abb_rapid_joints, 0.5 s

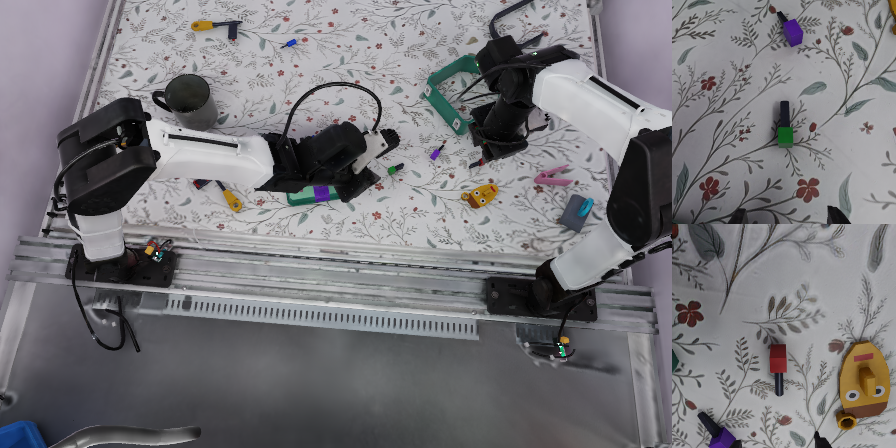R joints 24 98 68 -61 0 89, 270 -279 75, 0 -1 -100, -91 -42 0, 34. L joints -66 113 69 -1 -5 -6, 214 -61 62, 35 -60 -72, -86 -51 0, 38. Camera -154 -21 854, 31 2 -95, 8 -100 1
T_ROB_R: MoveAbsJ [23.7,97.6,68.0,-61.0,0.4,88.8], vmax, fine, tool0;
T_ROB_R: g_MoveTo 34.1;
T_ROB_L: MoveAbsJ [-66.1,113.3,68.6,-1.4,-4.6,-6.0], vmax, fine, tool0;
T_ROB_L: g_MoveTo 37.6;

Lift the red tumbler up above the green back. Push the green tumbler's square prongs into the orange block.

T_ROB_R: MoveAbsJ [23.8,97.9,67.1,-59.7,0.0,88.4], vmax, fine, tool0;
T_ROB_R: g_MoveTo 34.9;
T_ROB_L: MoveAbsJ [-66.1,114.7,69.6,-0.2,-5.6,-6.4], vmax, fine, tool0;
T_ROB_L: g_MoveTo 38.5;
